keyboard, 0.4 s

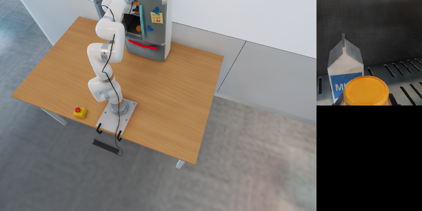R -163 830 1226, 56 49 67, 76 1 -65, 41. Camera 1257, 0 89 45, 100 1 0

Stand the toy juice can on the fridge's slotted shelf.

> a1 f4 w3 z17
